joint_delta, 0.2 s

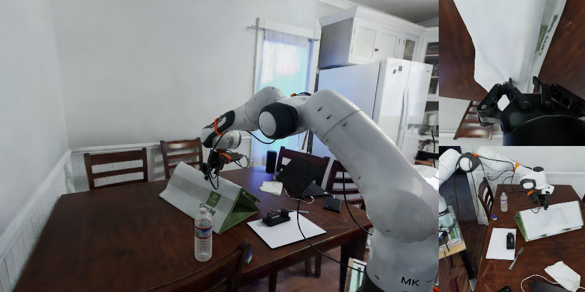R joints -16 49 -13 -72 22 137 -25, 751 -337 175, 28 -4 -96, 19 98 1, 60. Camera 89 553 588, 55 -81 -21, -82 -57 2

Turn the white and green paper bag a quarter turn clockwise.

R503504498499500520504460
